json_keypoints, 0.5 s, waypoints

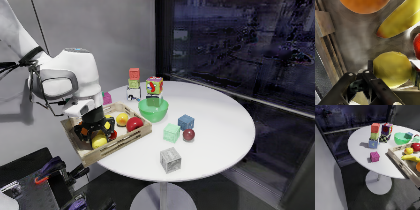R 346 17 32, 1 0 -100, 95 -32 1, 55. Camera 178 -490 459, 60 64 -48, 72 -69 -1
{"arm": {"points": [344.8, 16.7, 152.2, 310.1, 28.8, 32.0, 381.3, 4.8, 32.4]}}

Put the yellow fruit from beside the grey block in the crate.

{"arm": {"points": [344.3, 16.8, 153.1, 299.5, 31.3, 33.0, 389.4, 1.1, 33.2]}}
